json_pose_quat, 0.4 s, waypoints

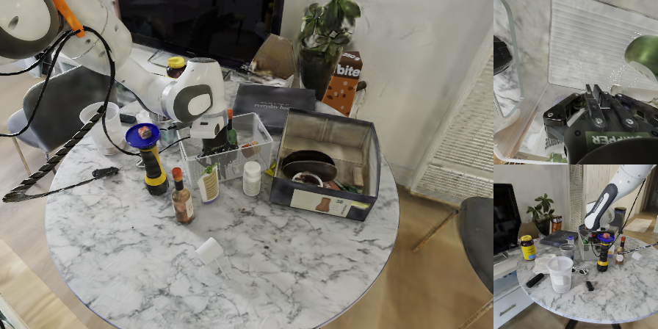R 645 -5 24, -9 -18 -98, 93 -36 -2, 13. Camera 133 -467 742, 58 41 -70, 60 -80 2
{"arm": {"position": [0.645, -0.005, 0.024], "rotation": [0.050, 0.821, 0.561, -0.087], "gripper": 0.013}}

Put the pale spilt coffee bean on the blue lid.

{"arm": {"position": [0.654, -0.009, 0.028], "rotation": [0.061, 0.821, 0.560, -0.096]}}
